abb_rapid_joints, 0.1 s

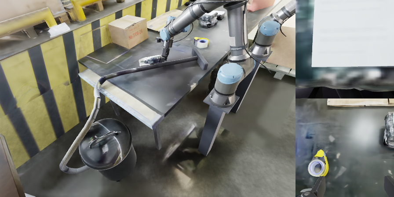R joints -73 -54 -110 -78 83 15, 372 -388 428, 50 1 -87, 1 -100 -1, 88. L joints -95 -111 -108 -60 116 -32, 517 271 67, -7 45 -89, 40 -80 -44, 88. Camera -184 1078 753, 54 -44 -72, -72 -69 -12
T_ROB_R: MoveAbsJ [-72.9,-53.9,-110.4,-78.3,83.4,14.7], vmax, fine, tool0;
T_ROB_R: g_MoveTo 87.6;
T_ROB_L: MoveAbsJ [-94.9,-110.6,-108.3,-59.7,116.3,-32.0], vmax, fine, tool0;
T_ROB_L: g_MoveTo 87.6;

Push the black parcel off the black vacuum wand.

T_ROB_L: MoveAbsJ [-94.1,-112.5,-106.3,-59.4,116.4,-31.2], vmax, fine, tool0;
